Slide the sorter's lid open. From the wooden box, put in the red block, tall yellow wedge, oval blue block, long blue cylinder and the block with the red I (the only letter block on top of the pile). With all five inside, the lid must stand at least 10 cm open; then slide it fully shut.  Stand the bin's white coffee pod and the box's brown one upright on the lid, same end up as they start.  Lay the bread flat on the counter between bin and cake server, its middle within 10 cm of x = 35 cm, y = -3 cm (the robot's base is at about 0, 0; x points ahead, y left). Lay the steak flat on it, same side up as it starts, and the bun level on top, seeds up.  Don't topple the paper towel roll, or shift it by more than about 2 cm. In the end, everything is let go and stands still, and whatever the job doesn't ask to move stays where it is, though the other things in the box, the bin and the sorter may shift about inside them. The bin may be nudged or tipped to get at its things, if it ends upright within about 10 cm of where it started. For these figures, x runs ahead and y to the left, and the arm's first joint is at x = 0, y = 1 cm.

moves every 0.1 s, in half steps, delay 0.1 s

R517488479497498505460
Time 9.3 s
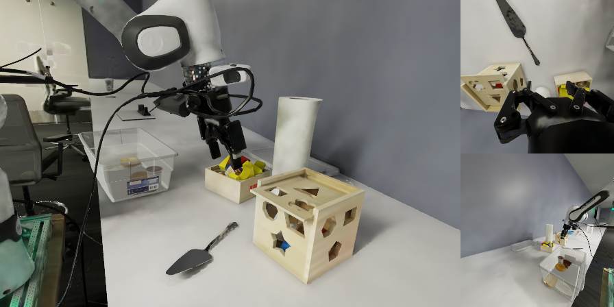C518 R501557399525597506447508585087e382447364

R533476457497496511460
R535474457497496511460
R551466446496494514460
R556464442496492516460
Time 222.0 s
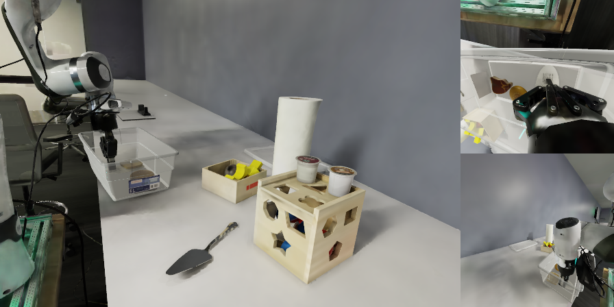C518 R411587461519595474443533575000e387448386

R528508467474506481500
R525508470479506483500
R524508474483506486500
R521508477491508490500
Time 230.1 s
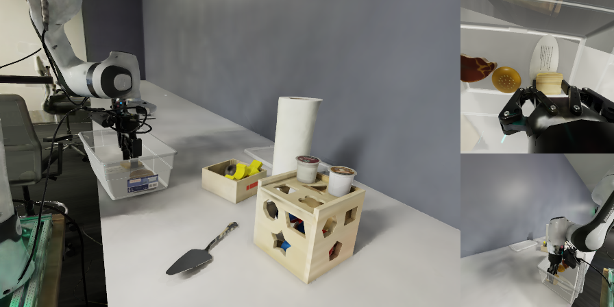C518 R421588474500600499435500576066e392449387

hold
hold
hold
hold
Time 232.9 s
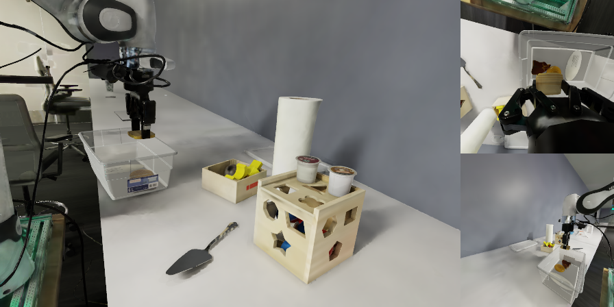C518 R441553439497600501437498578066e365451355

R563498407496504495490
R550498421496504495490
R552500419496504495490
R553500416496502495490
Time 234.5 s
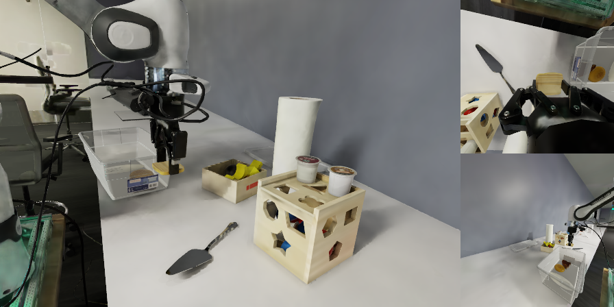C518 R467563404498600501441498581066e369449357

R523578472496502495490
R521576473494502495490
R522570475496502495490
R522566475496500495490
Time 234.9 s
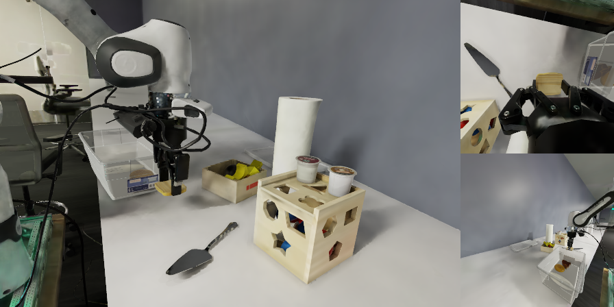C518 R469575402498600501442498582066e377447361

R520560476
R518552476
R517542479
R515534481
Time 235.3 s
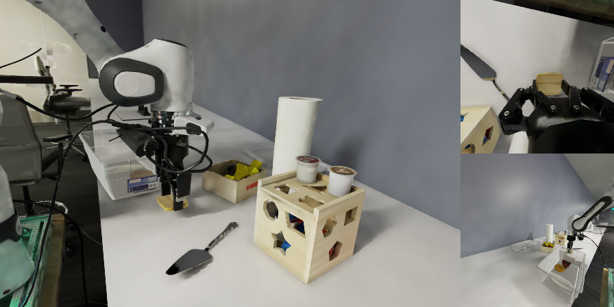C518 R470583400498600500443498582066e384447364

R513528482
R513524482
R513524482
R513524482
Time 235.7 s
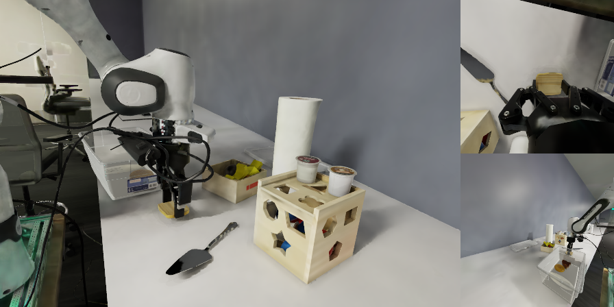C518 R470587400498600500442498582066e388446366

R512522482
R510516485
R510510485
R511506487
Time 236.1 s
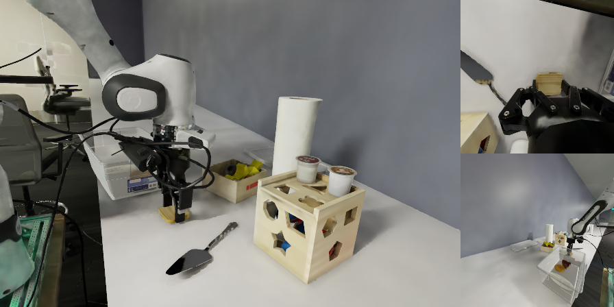C518 R471589399498600500442499582066e390447367

R511504487
R511504487
R507504488
R502502491
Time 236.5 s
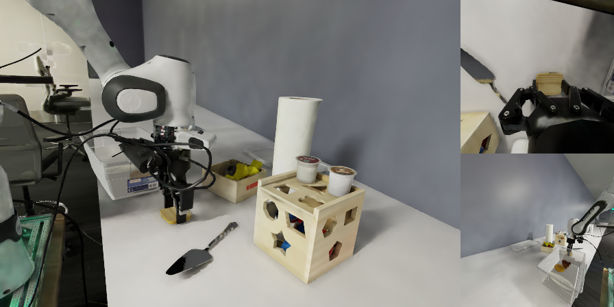C518 R472589398499600500442500582066e391447367

R501502496
hold
hold
hold
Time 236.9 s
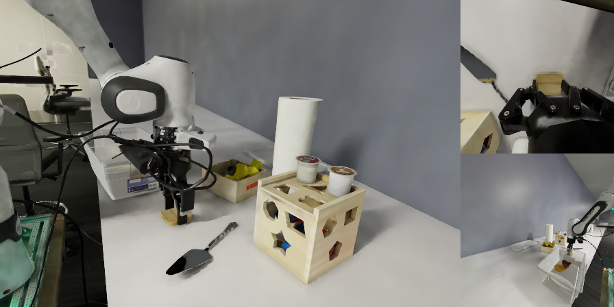C518 R472590398500600499442501581066e391447367

R498502499500502500514
R498502499500502500510
R498500499500502500510
hold
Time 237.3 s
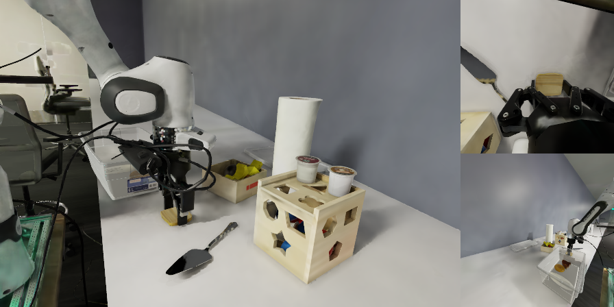C518 R472590397500600499442501581074e391447367

R503496503
R504496505
R504496505
R502496506
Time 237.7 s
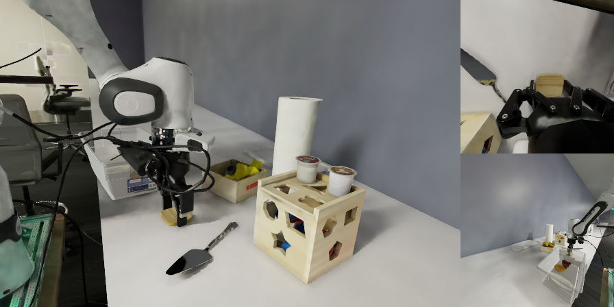C518 R472590397500600499442501582076e391447367

R501496504
R501496504
R501496504
R501470504
R500444506500502500500
R495420510501512502500
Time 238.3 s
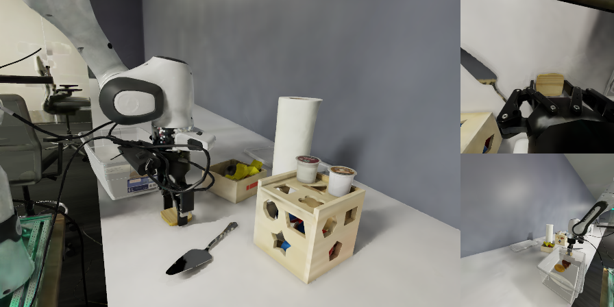C518 R472589397501600500443501582076e389447367

R485404515499522502500
R476404519501534502500
R469408523501542502500
R465418525501548502500
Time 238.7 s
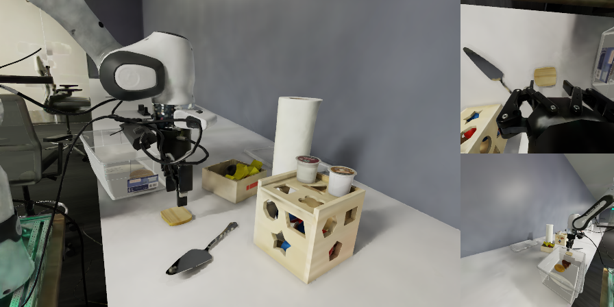C518 R472577400501600499453501588076e380447363

R464422527501552504500
R465428529503554503500
R465430529503556503500
R461438532504556505500
